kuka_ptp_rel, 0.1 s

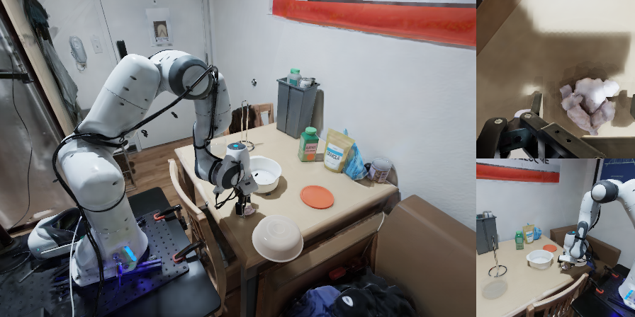R joints 8 42 -7 -134 -17 181 70, 490 25 18, 9 -5 -99, 77 64 4, 88. Camera 56 -615 847, 43 70 -58, 85 -53 0

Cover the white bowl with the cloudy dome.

PTP_REL {A1 -1.51, A2 -2.71, A3 1.10, A4 -1.50, A5 -0.30, A6 -0.79, A7 -0.75}
